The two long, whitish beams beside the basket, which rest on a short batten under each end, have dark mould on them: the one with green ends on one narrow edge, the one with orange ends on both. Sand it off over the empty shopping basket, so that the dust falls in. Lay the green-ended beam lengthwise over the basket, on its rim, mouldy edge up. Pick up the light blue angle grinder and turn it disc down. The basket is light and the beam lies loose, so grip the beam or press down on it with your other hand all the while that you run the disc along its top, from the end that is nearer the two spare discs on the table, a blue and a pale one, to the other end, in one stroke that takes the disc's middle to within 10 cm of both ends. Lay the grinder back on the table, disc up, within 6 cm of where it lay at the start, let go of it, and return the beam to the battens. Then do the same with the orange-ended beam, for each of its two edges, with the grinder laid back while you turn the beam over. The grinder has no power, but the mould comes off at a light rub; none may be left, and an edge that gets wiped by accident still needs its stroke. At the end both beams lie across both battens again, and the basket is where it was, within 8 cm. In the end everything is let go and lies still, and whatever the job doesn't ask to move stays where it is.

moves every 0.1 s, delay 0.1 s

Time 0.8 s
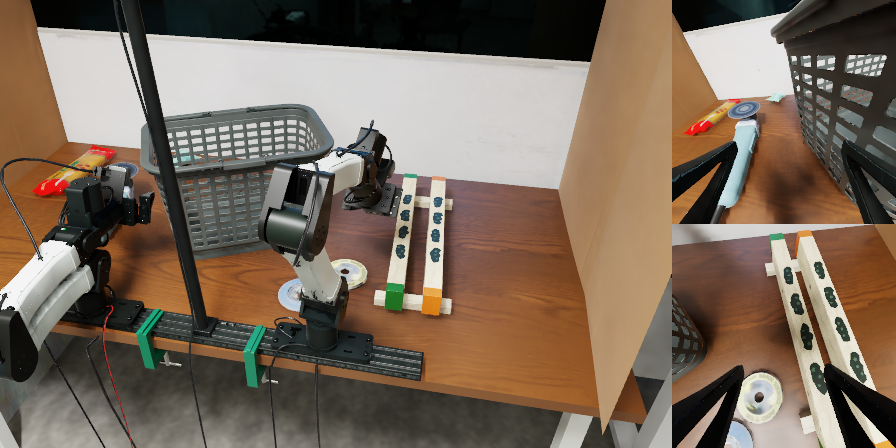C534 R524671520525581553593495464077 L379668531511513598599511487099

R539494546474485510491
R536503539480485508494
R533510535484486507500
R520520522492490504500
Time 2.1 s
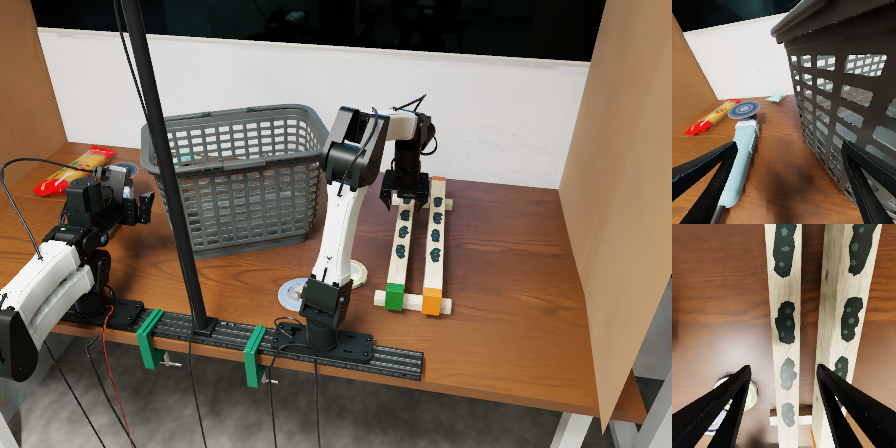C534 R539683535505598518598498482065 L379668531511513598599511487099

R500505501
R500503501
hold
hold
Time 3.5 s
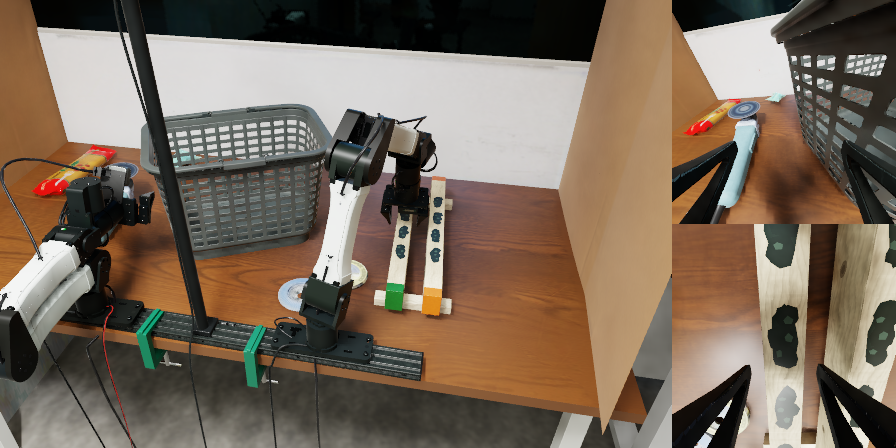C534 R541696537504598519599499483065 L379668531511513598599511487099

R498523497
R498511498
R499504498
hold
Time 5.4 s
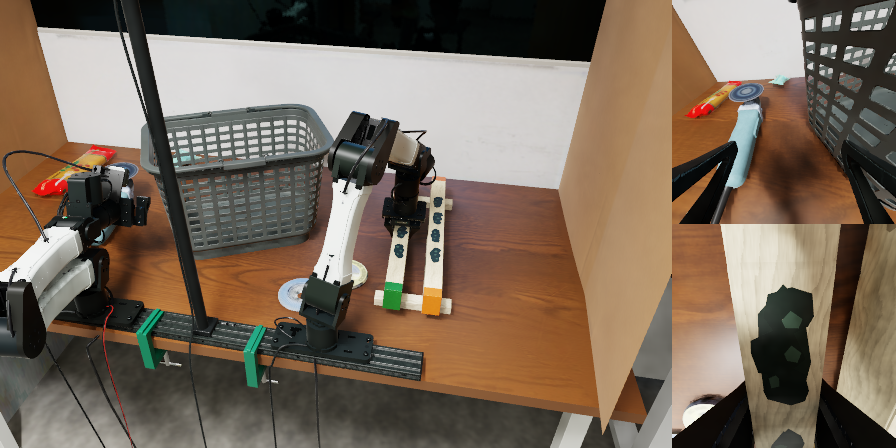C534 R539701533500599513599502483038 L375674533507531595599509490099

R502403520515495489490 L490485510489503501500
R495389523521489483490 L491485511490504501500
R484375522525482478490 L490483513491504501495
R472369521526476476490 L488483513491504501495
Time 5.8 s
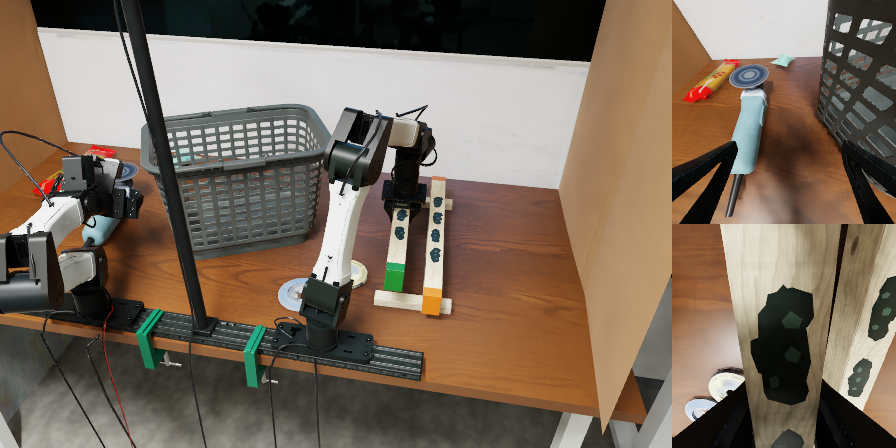C534 R537686533501599514599500488038 L370675535506549587599506490098

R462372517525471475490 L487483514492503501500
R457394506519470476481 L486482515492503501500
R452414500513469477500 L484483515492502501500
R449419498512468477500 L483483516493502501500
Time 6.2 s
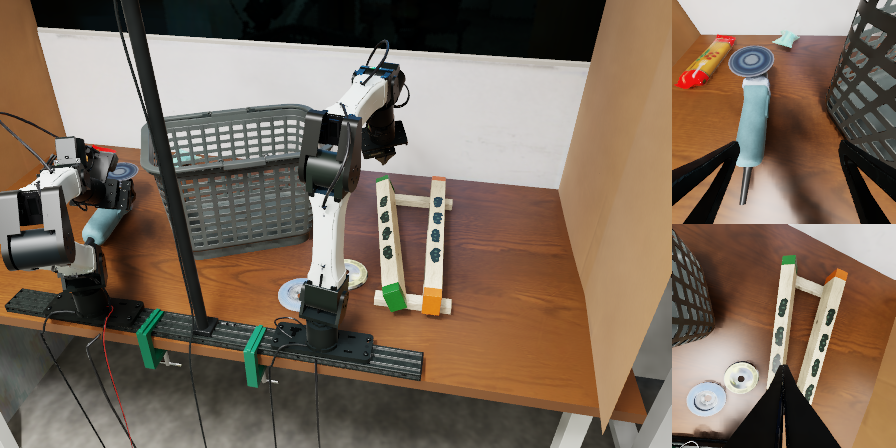C534 R523650538513591540597479515000 L365675537506563577600502490094

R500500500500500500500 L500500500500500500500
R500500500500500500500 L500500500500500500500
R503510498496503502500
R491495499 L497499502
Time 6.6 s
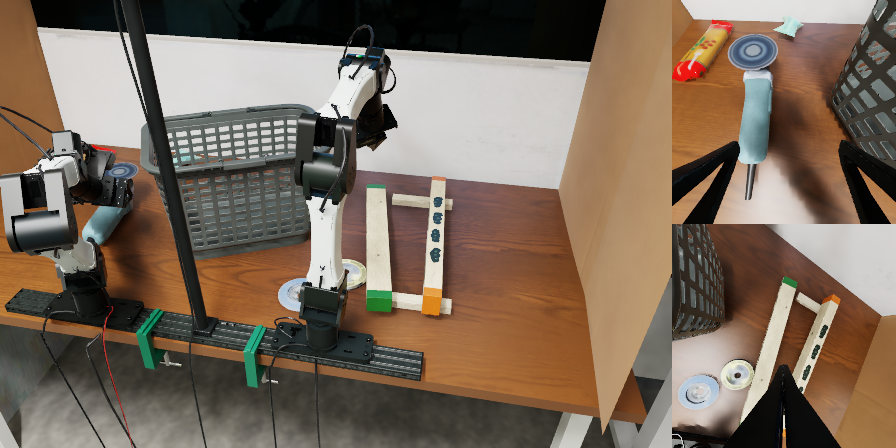C534 R519644538513589544593473527000 L363677538507569573600500490094

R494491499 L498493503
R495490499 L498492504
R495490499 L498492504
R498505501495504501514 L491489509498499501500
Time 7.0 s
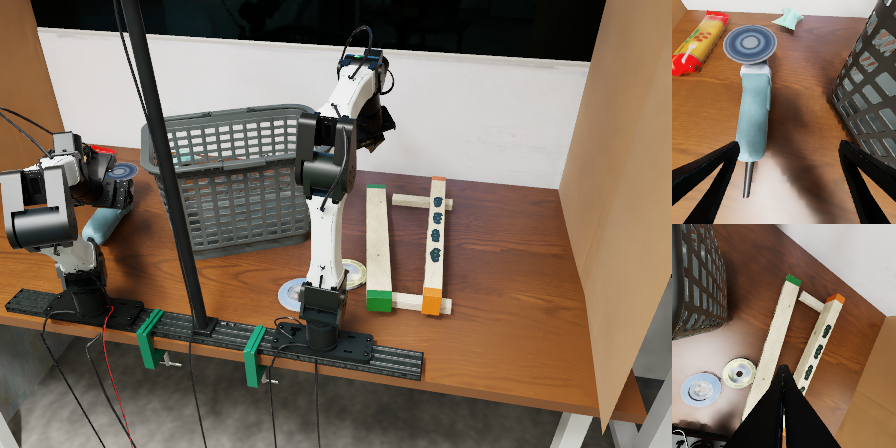C534 R518645538512589543592474528000 L363678538507570571600500490094

R503518503489509504508 L485487514494498501500
R510539506481515506535 L476484522491498502494
R515554507476519508529 L471484525490499503494
R517560507475522507540 L468487527489500504495
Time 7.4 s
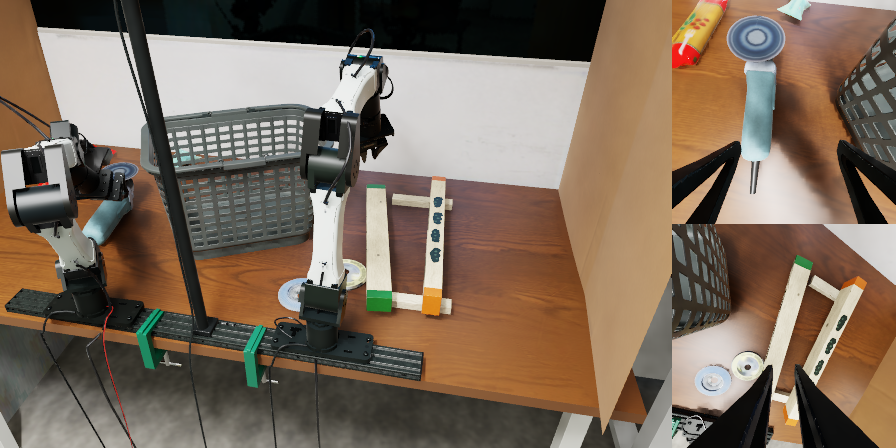C534 R517653538509596527595484526029 L359676541507577563600496493090

R518560506475524506534 L467490526489500504500
R517557504478523505536 L468497524491501504500
R518555503481522503520 L470503522492501504500
R515544500489516500508 L480517514495502504500
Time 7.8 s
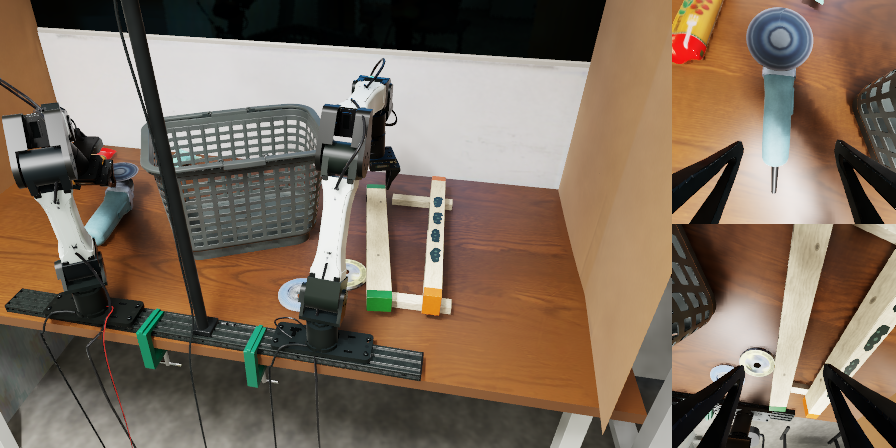C534 R519674540501600496600499510081 L349676549506586551600496496087

R512535498495510498500 L489528508499502504500
R508524496498506498500 L494527503500502503500
R507519492497504498500 L498529494497501501500
R507511493498504498500 L498520495
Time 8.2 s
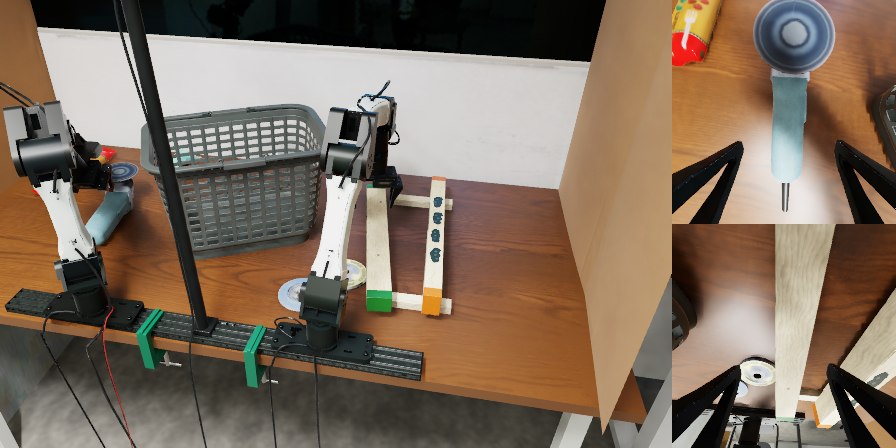C534 R521685541500599490600501502085 L346682553504587550600498495087

R508507494498503498500 L498512496
R508504495499503498500 L498508497
R508503496499503498500 L498507496
R508503495499503498500 L498507496
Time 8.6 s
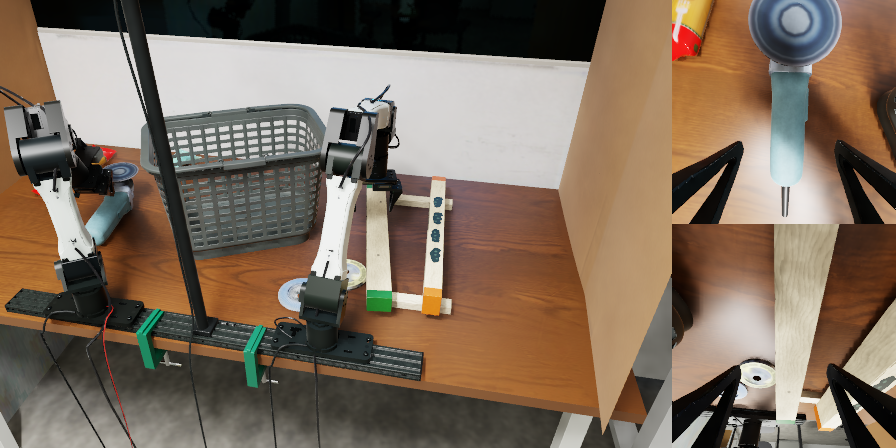C534 R521687540499599489600501501085 L346684553504587549600498495087

R507502495499503498500 L498507496
R506502496499502498500 L498506497
R504500498 L499504498
R502499500 L500502499
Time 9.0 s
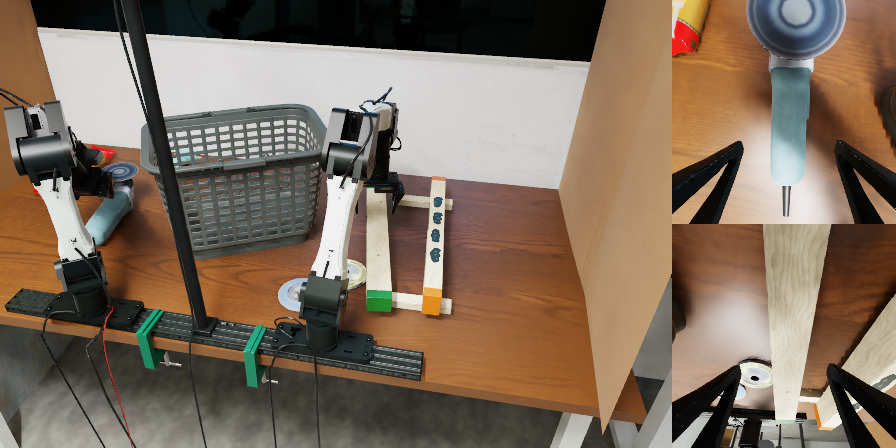C534 R522688539500599488600500499085 L345686552504587548600498494087

hold
hold
hold
R500503499
R501507499501501500500
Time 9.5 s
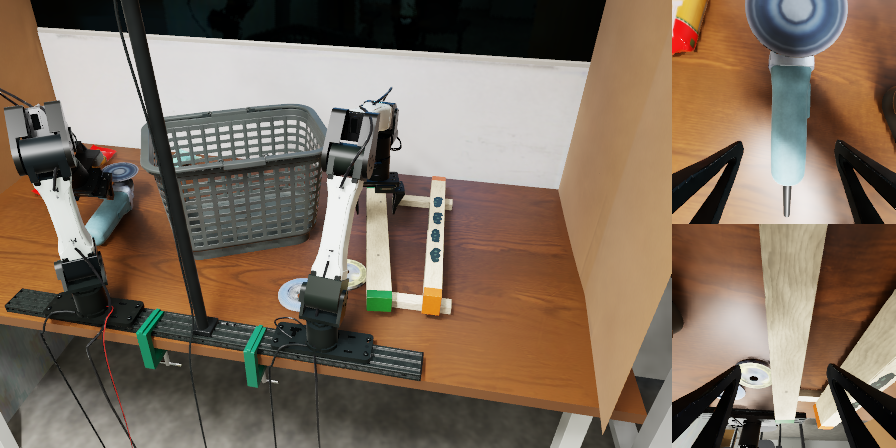C534 R523688539501599488600499499085 L345686552504588548600499494087

R501518496
R501525495500502500500
R500529493
R500530493
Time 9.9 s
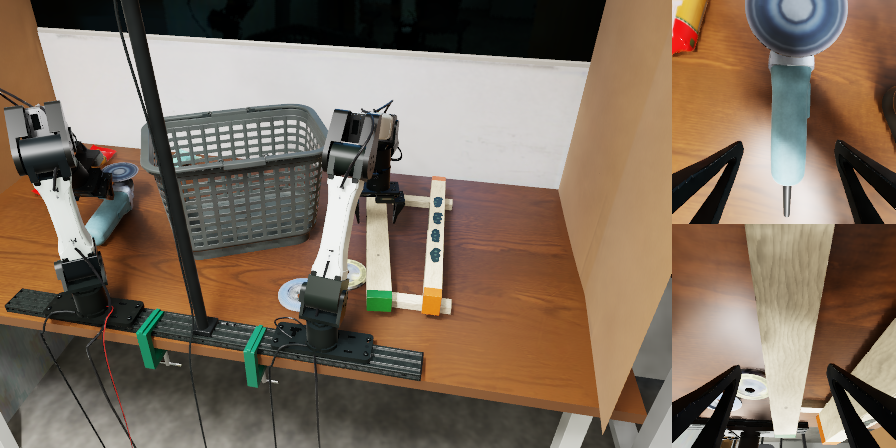C534 R523696539501599489600499498085 L345686552504588548600499494087

R500524494
R499518495
R499510498
R499506498
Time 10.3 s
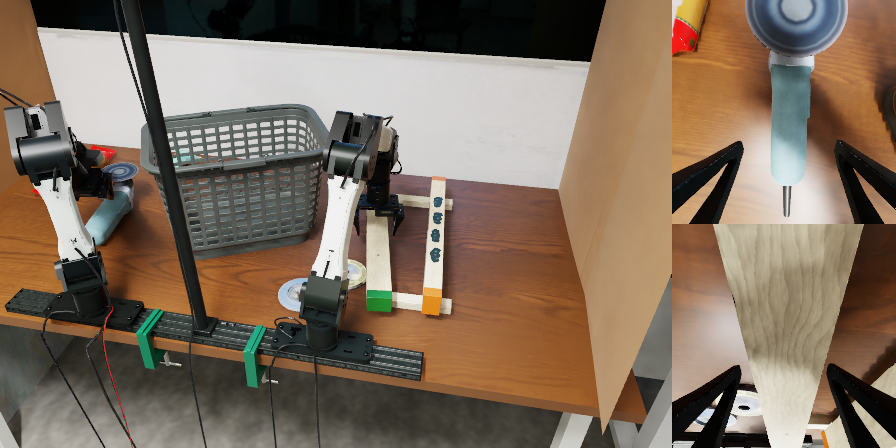C534 R524703537501599489600498497085 L345686552504588548600499494087

R499505499
R499504499
R499504499
R499504499
R499504499499500501460
R499504499499500501460
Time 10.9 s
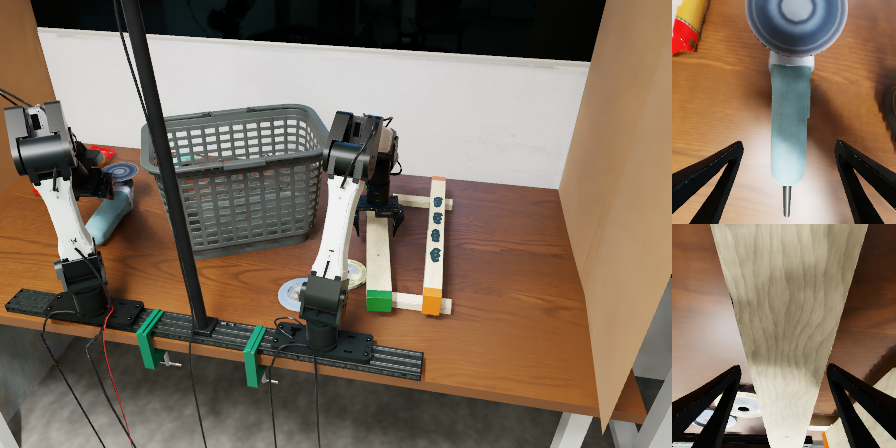C534 R524704537501599489600498497075 L345686552504588548600499494087

R499504499499500501460
R497504499499500502460
R497504499499500502460
R497504499499500502460
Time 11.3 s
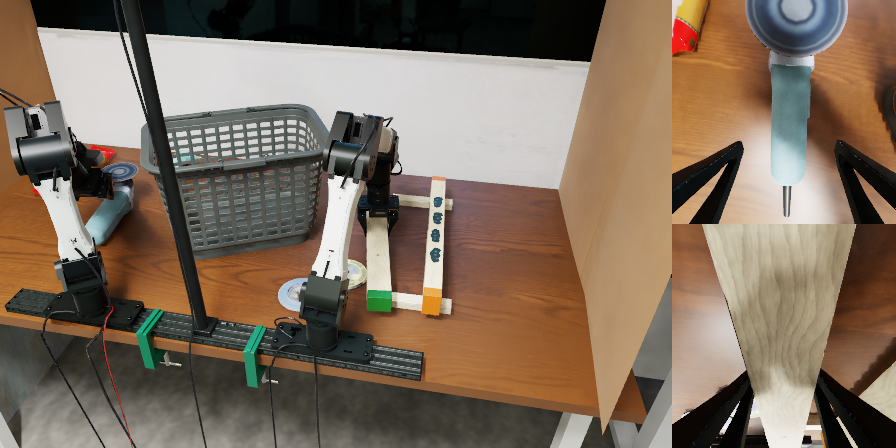C534 R524704537502599489600497497052 L345686552504588548600499494087

R498494500501500501490
R499485502502500501490
R499470503
R499455504504500500490
R501441507505500498490
R505431513509499496490
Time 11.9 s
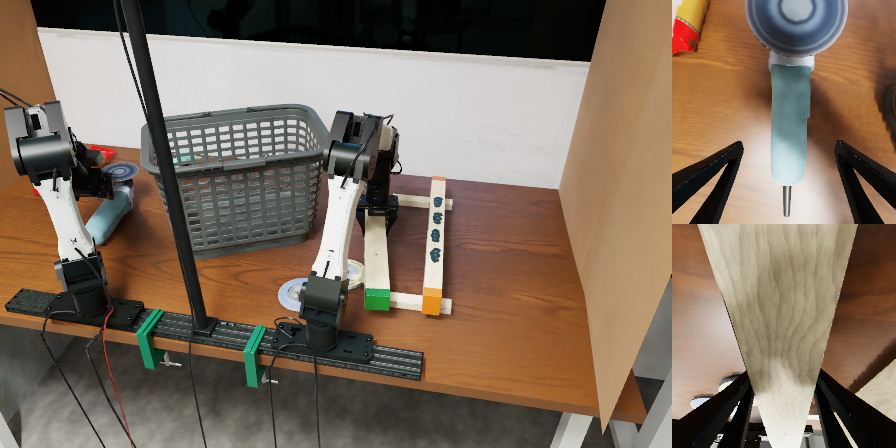C534 R523701534499599483600500496052 L345686552504588548600499494087

R501417512516504497490
R496407507522510499490
R487393497528517502490
R482381492534522503490
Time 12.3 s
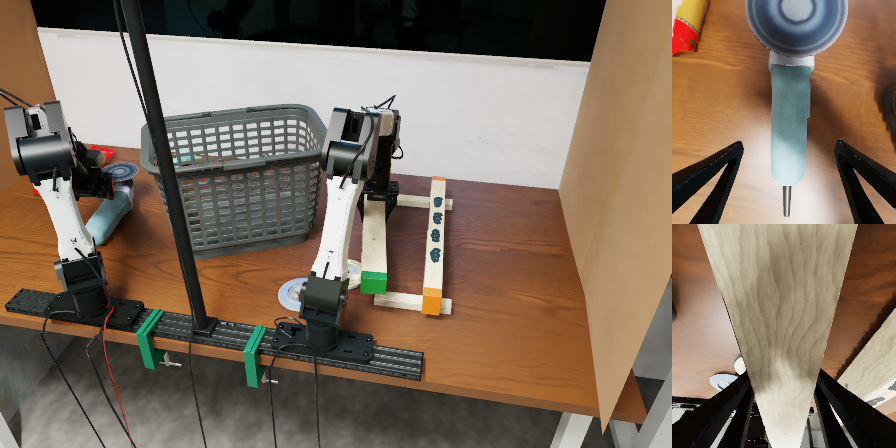C534 R521688532496599485600503492052 L345686552504588548600499494087

R475378489537525505490
R466383482536527508490
R458393479534527513490
R452399480534527515490
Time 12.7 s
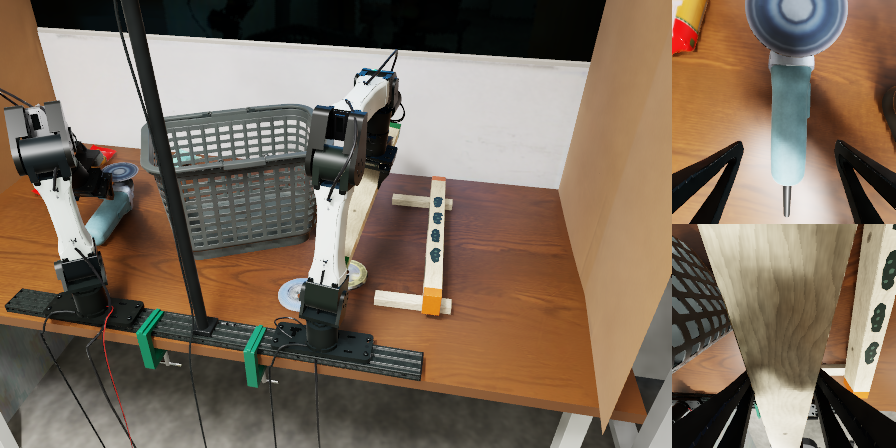C534 R514658527491599514594513470052 L345686552504588548600499494087

R442407486532525520490
R433413491530522523490
R424420501528519528490
R423423507528518530490
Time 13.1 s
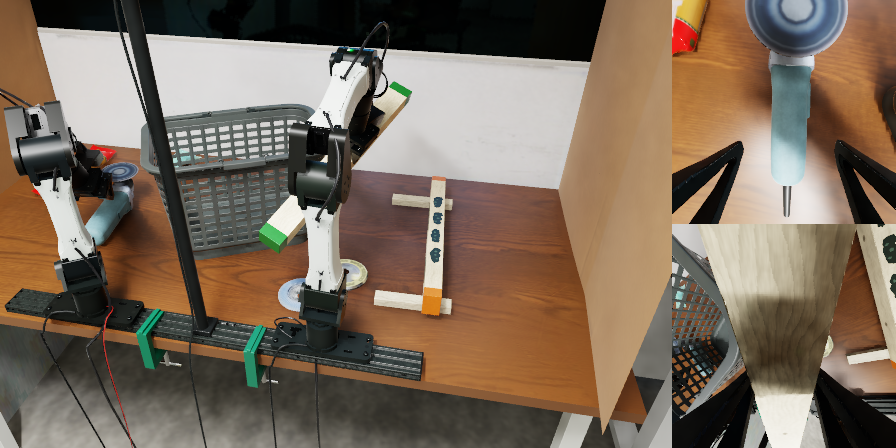C534 R500638523484591539581535452052 L345686552504588548600499494087

R423425512527518532490
R424428510524518533490
R428436511521519533490
R435443515519521531490
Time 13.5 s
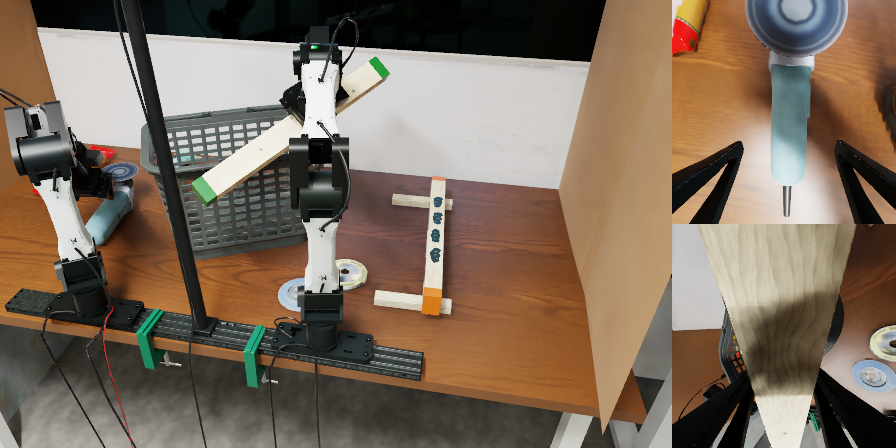C534 R475623532470574561561564453052 L345686552504588548600499494087

R442449521520524529490
R448452526520526527490
R454460530519527525490
R460467533518527524490
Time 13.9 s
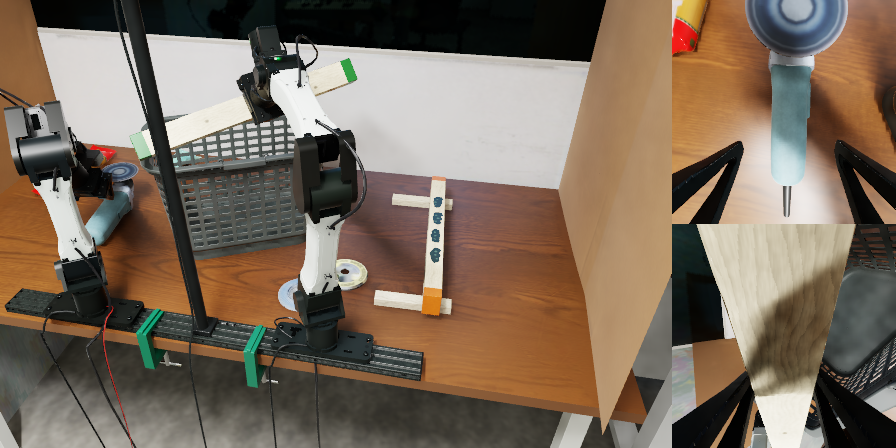C534 R449617542464555575536583457052 L345686552504588548600499494087

R469474528518526521490
R477474523518525519490
R494477511516519514490
R507479503515514511490
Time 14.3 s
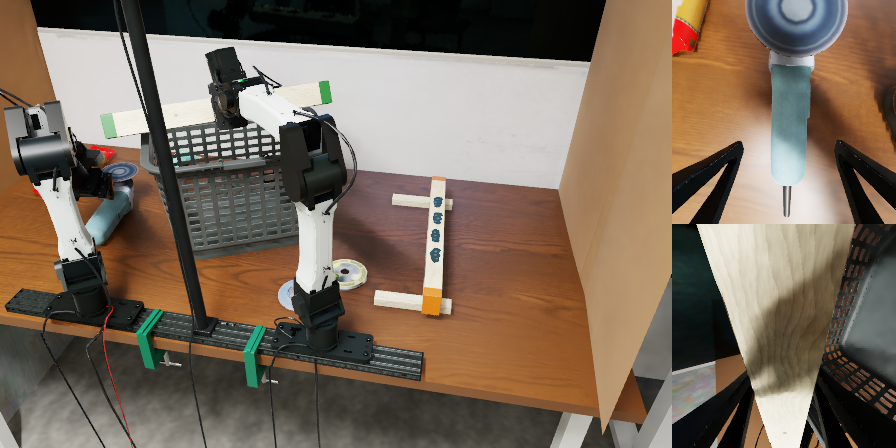C534 R433625553471544585516590459052 L345686552504588548600499494087

R515479497513511509490
R514474495513508508490
R513477494511506504490
R512487493508505501490
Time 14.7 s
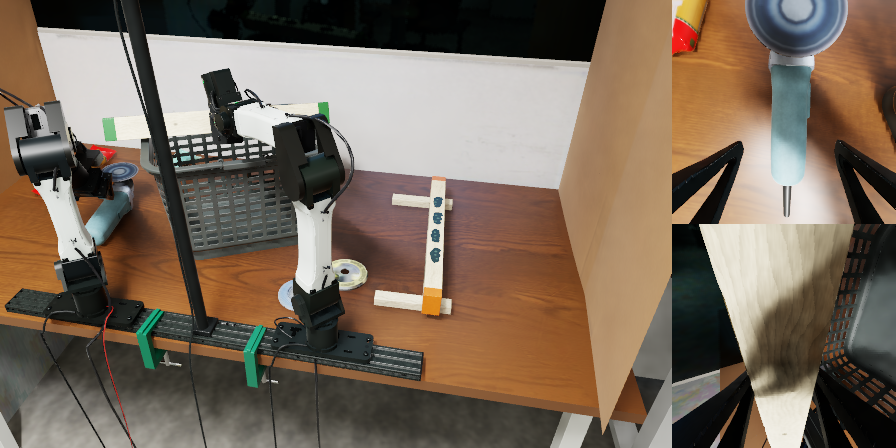C534 R432633556474540588509592461052 L345686552504588548600499494087

R512495494504505500490
R511504495501505498490
R511503494500505498509
R511502494499505498500
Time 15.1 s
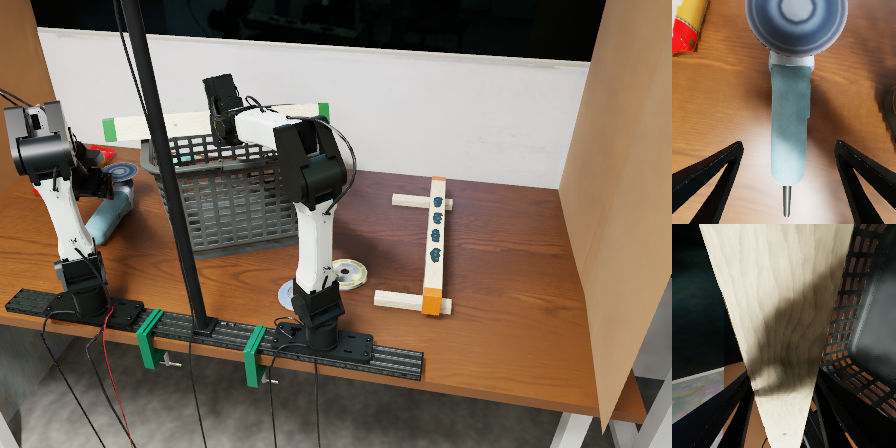C534 R432633555474537589508593464052 L345686552504588548600499494087

R512502493498505498514
R512503491497505498510
R511501491497504498515
R509496490498503499510
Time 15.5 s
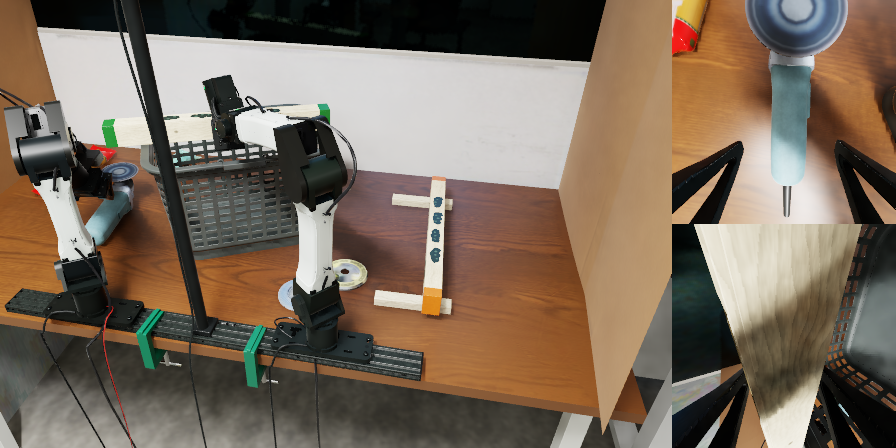C534 R433635554476540589509592461066 L345686552504588548600499494087

R508494489497503499517
R508490487495503499512
R508484484493503499507
R508479482491503500500
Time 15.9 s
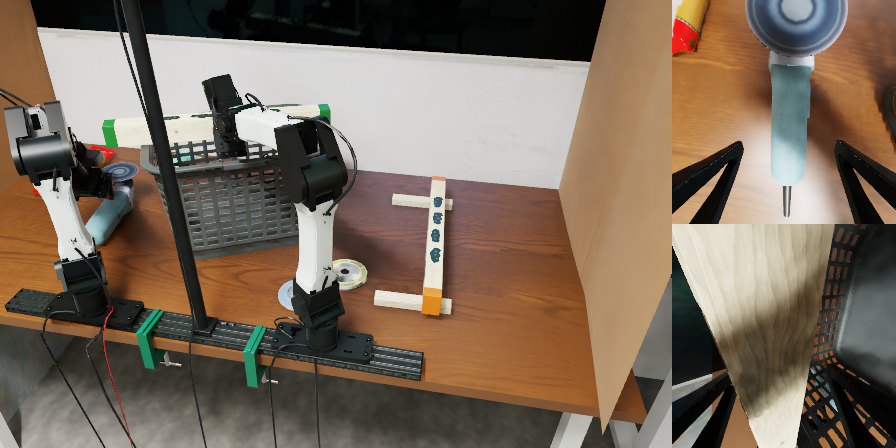C534 R435637552478546586511589455085 L345686552504588548600499494087

R507473477490503500500
R506468474490502501500
R503462472493501502500
R500455471497500504500
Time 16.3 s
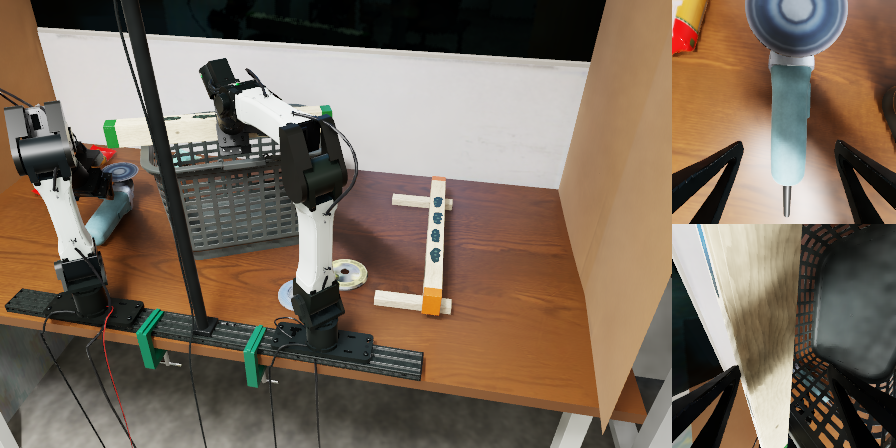C534 R439635545484563576515578439086 L345686552504588548600499494087

R498455475501500505500
R498458479503500505500
R499466486504500505500
R499471492505500504500
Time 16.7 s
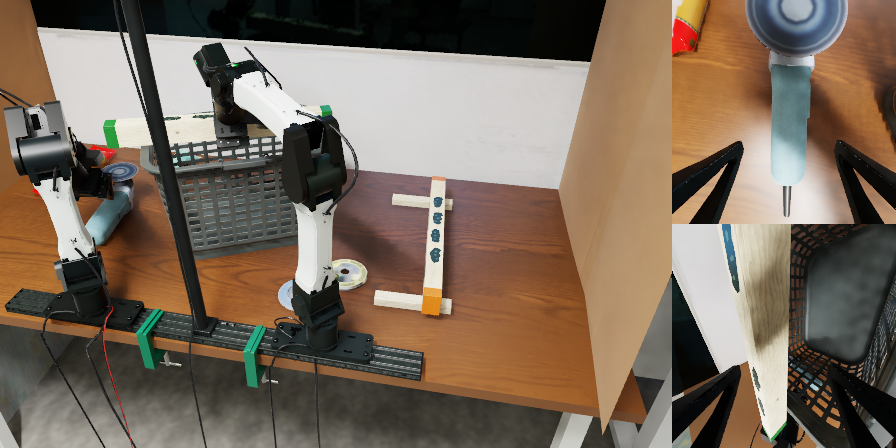C534 R440629538484568571515573433086 L345686552504588548600499494087

R500476494505500504500
R499477495505500503500
R499478495505500503500
R499478495505500503500
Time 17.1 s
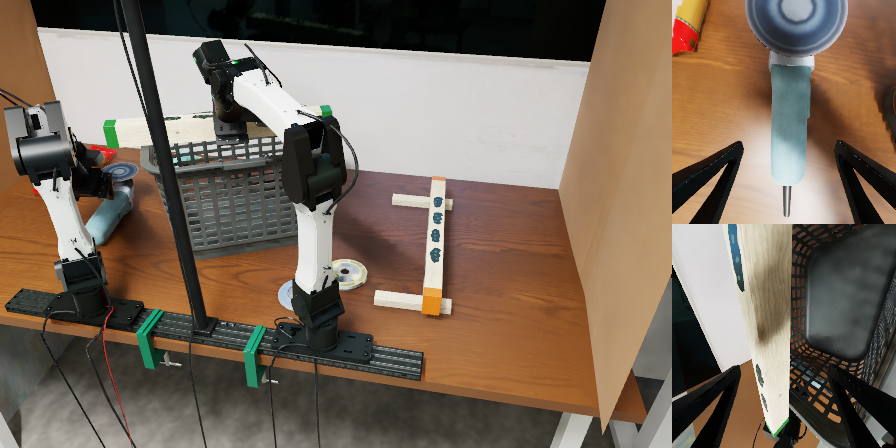C534 R439627537483568572513574434086 L345686552504588548600499494087

R500482496505500502500
R502486496504500501500
R504489497503501501500
R504491498
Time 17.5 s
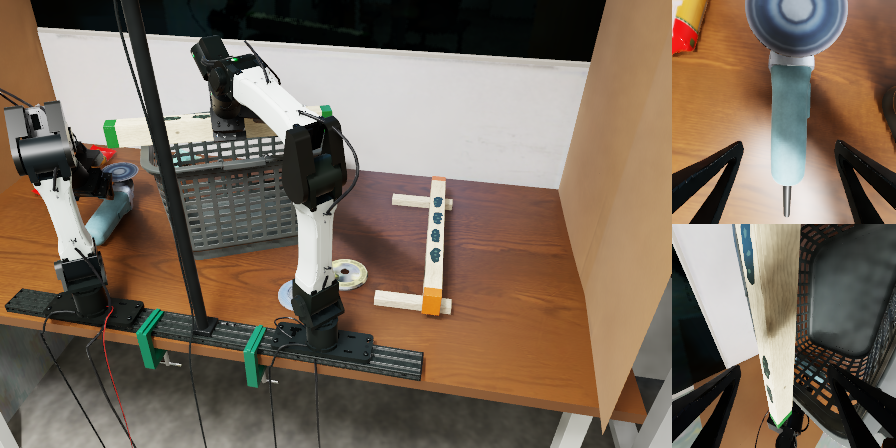C534 R438624536481566573513575435086 L345686552504588548600499494087

R503495499
hold
hold
hold
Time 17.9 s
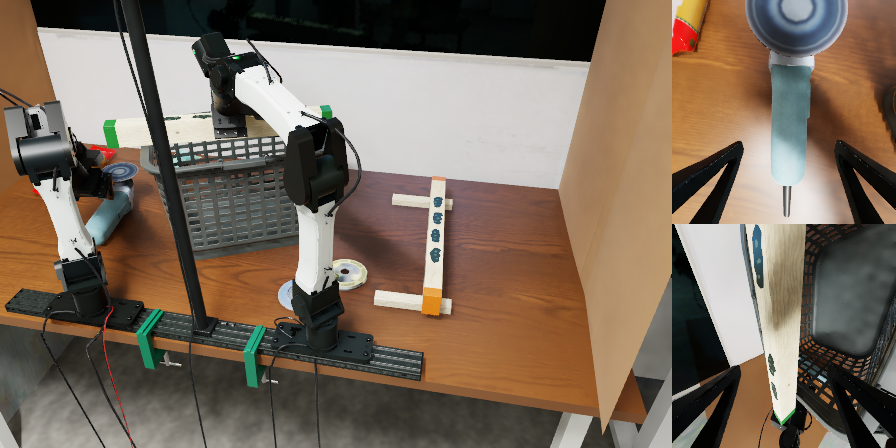C534 R439622536481564575512577437086 L345686552504588548600499494087

hold
L499504501
L500508502
L500520504
L501531504
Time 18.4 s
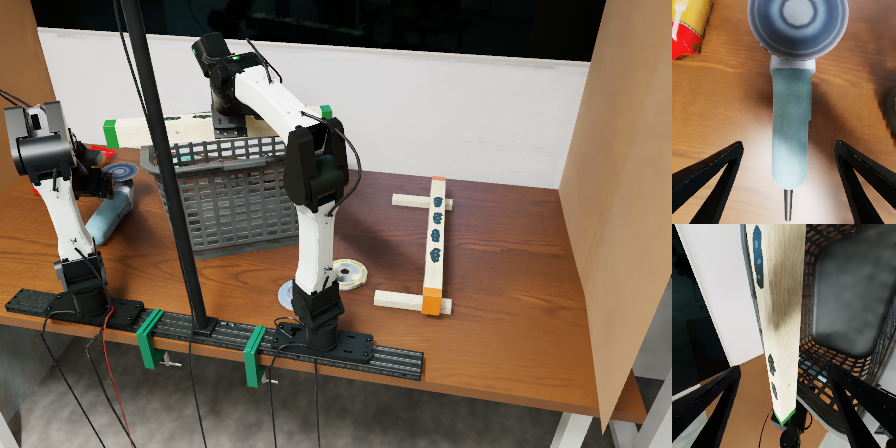C534 R439622536482564575511577437086 L345686553503587550600500494087

L502540503497501499500
L503541502497501499500
L503539501497501499500
L503537499497501499500
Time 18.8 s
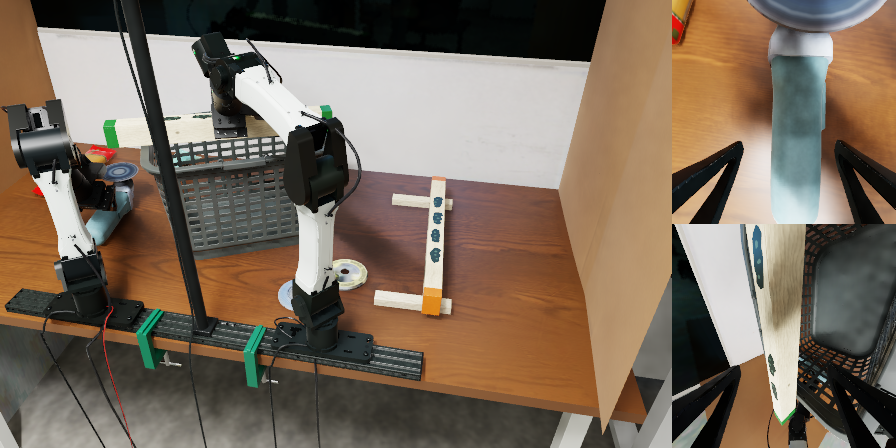C534 R439622536482564575511577437086 L344698555503586550600500494087

L504529498497501499500
L504523497497501499500
L503513498
L503508499
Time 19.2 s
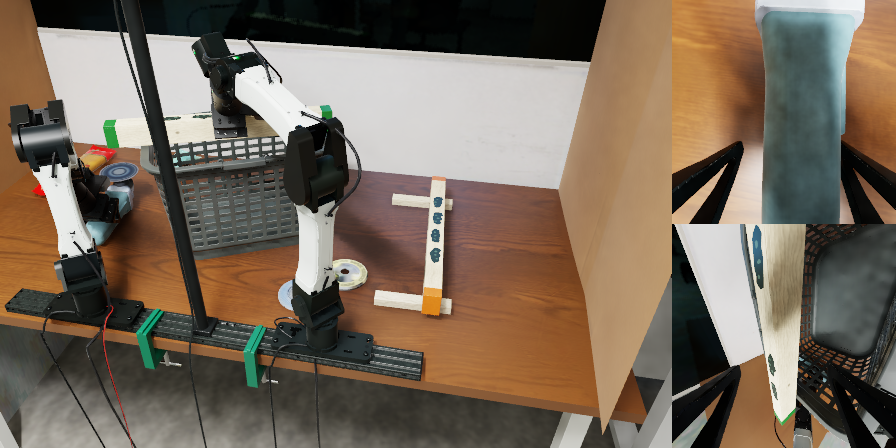C534 R439622536482564575511577437086 L344706555504587549600499494087

L503505499
L503505499
L503504499
L503505499
L502504499499500500460
L502503499499500500460
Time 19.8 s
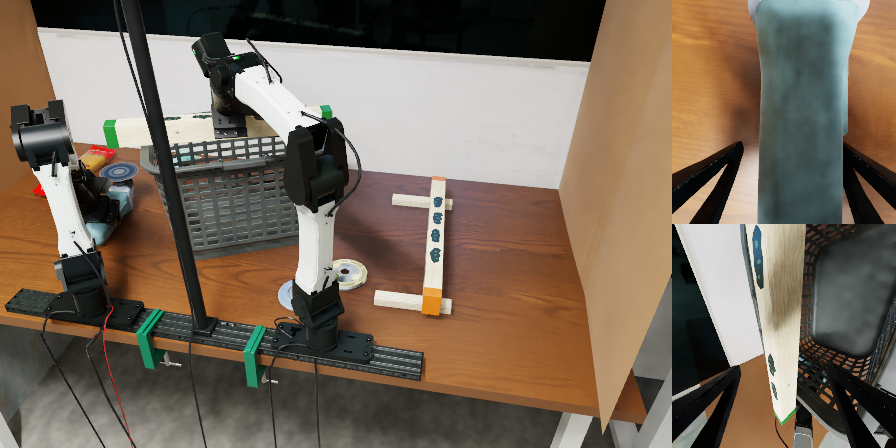C534 R439622536482564575511577437086 L345707555505587549600499493076

L500501500500500500460
L497500500500499501460
L497500500500499501460
L498500500500499501460
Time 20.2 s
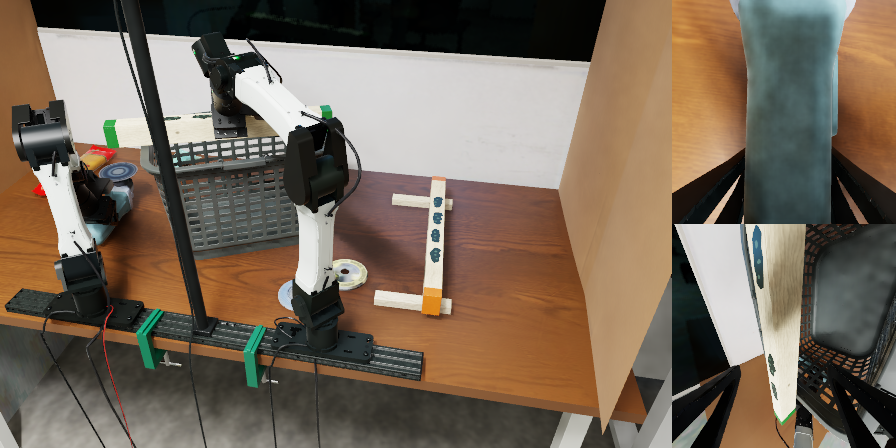C534 R439622536482564575511577437086 L346708555506587548600498492057

R501497501501497500500 L497479512507501501490
R501493502503495499500 L497458525513502501490
R502487502506492499500 L497433530518503501490
R502482503508490499500 L497409536522504502490
R505479502509488498500 L498397535524504503490
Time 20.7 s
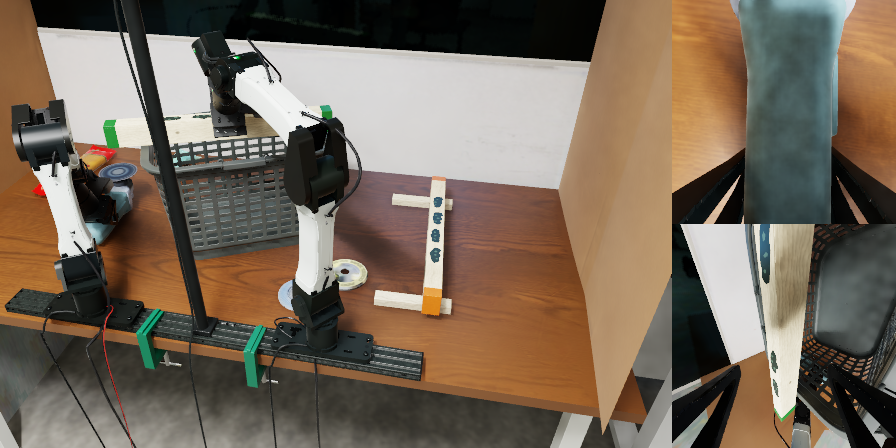C534 R438620536478562576514579440086 L346707554506589546600497493057

R506481502510486497500 L498387538527505503490
R505483503510485496500 L496369542530507504490
R504484502510484495500 L495350547534510505490
R502483502511483495500 L493327554541513508490
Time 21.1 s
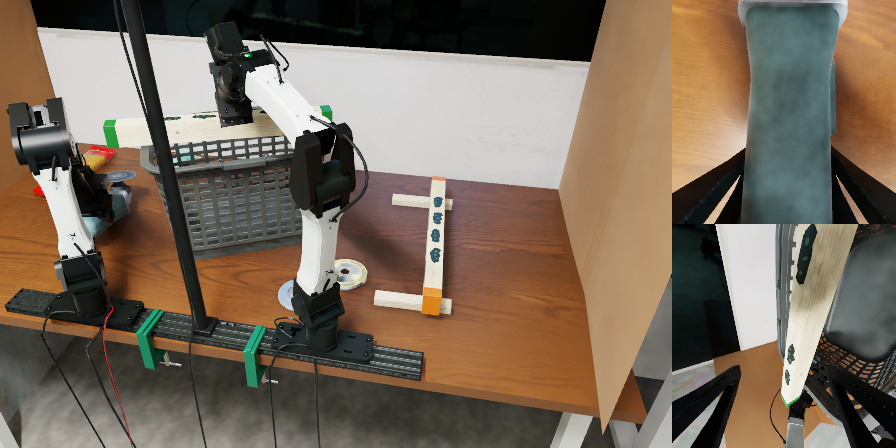C534 R440612537470553580520585451086 L347700547507594533600495495056

R502483501512483495500 L492311557546515511490
R501483500513483495500 L497303550547516512490
R501483499513483494500 L505305538545517512490
R501483499513483494500 L515312525544518511490
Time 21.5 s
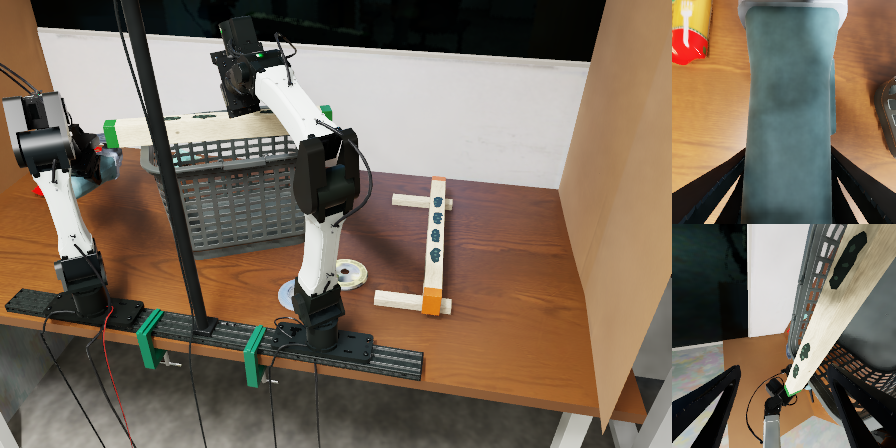C534 R441605538460542581527590466086 L342672555503592538599501489056

R500483499514482494500 L523318516543519510490
R499483499514482495500 L535327510542519508490
R499483498515482495500 L545336506542520506490
R499483497515483495500 L559353502541520502490
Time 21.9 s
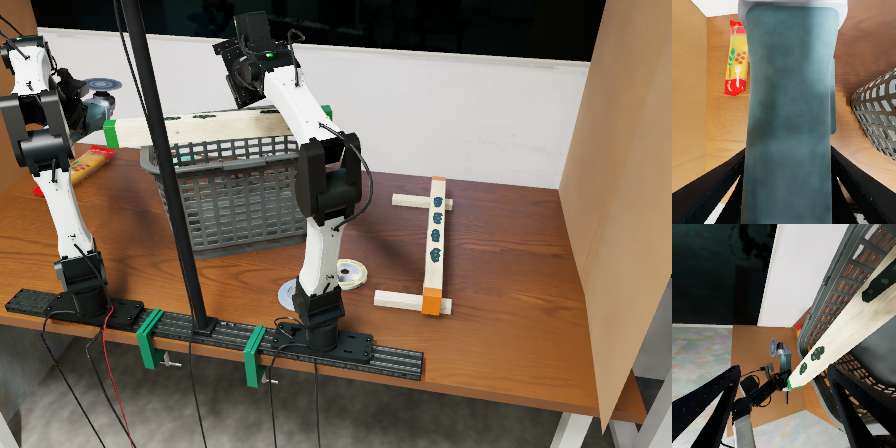C534 R442598539450532581533593484086 L343638556499588548598511481056

R499483496515483495500 L570366494539520499490
R498483495516483495500 L581381487537519495490
R498484495516483495500 L586389482536518491490
R498485494516483495500 L589400478535515486490
